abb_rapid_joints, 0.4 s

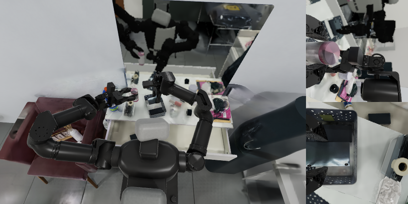R joints 79 -161 -91 -83 -17 44 85, 508 -3 94, -6 16 -98, 94 34 0, 57. L joints -16 128 -14 -140 111 -9 -13, 441 135 267, 61 -73 -31, -77 -64 0, 45. Camera -194 -28 1129, 55 3 -84, 7 -100 1
T_ROB_R: MoveAbsJ [78.9,-161.3,-91.0,-82.9,-16.9,44.1,85.2], vmax, fine, tool0;
T_ROB_R: g_MoveTo 57.0;
T_ROB_L: MoveAbsJ [-15.6,127.8,-14.4,-140.0,111.3,-9.3,-12.9], vmax, fine, tool0;
T_ROB_L: g_MoveTo 45.5;

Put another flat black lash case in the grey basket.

T_ROB_R: MoveAbsJ [79.1,-162.6,-90.9,-81.4,-17.1,44.1,84.8], vmax, fine, tool0;
T_ROB_R: g_MoveTo 45.1;
T_ROB_L: g_MoveTo 34.4;
